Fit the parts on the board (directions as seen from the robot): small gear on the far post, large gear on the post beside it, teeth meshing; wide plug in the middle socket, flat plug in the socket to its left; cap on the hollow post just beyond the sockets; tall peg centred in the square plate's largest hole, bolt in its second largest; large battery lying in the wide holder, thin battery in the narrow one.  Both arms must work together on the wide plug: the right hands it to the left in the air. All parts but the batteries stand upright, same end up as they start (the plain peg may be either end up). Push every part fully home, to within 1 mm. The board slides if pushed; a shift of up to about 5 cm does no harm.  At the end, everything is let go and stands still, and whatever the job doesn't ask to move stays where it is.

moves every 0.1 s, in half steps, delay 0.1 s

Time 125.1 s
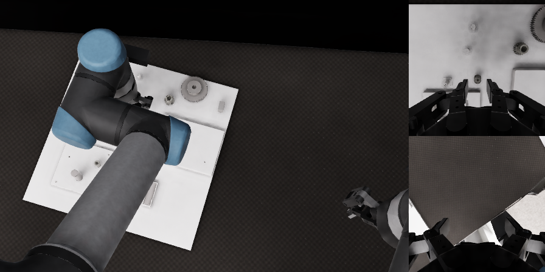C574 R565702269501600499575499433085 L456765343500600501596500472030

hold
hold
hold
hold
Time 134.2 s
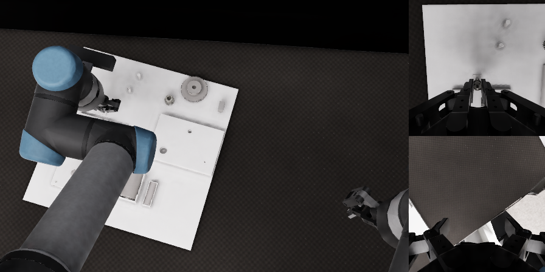C574 R565702269501600499575499433085 L440766345504599513596500472012

L500512500
L500512500
L500512502
L500510502
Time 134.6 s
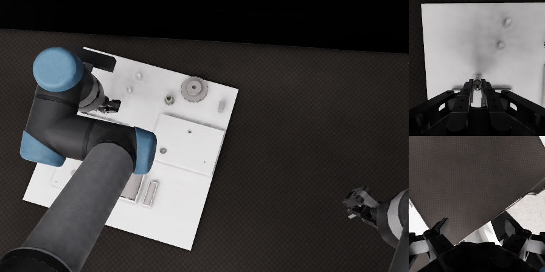C574 R565702269501600499575499433085 L440766345504599513596500472012

L500510502
L500510504
L502510504496500502490
L503508506490500503490
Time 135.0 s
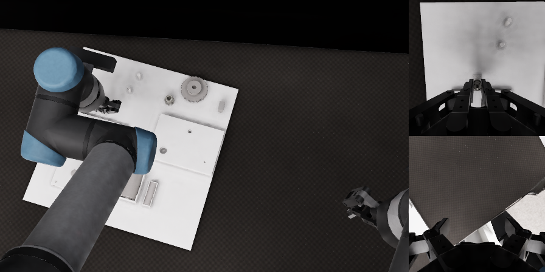C574 R565702269501600499575499433085 L440767345504599512596500472012

L503508506485500506490
L503508506481500506490
L503508506479500506490
L503506506483500506490
